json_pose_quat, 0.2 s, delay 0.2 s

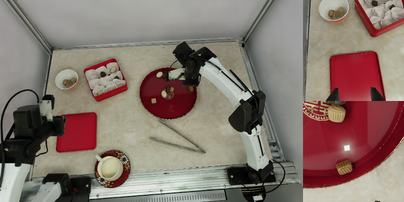R 434 -165 126, 23 -9 -97, 97 -6 23, 41. L 246 386 207, 62 -3 -79, -6 -100 0, 37. Camera -10 37 927, 40 -2 -92, -6 -100 0
{"right": {"position": [0.434, -0.165, 0.126], "rotation": [0.111, 0.726, 0.677, 0.052], "gripper": 0.041}, "left": {"position": [0.246, 0.386, 0.207], "rotation": [0.007, 0.945, -0.027, 0.327], "gripper": 0.037}}

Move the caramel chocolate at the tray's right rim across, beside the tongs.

{"right": {"position": [0.432, -0.189, 0.087], "rotation": [0.108, 0.693, 0.713, -0.002], "gripper": 0.042}, "left": {"gripper": 0.036}}
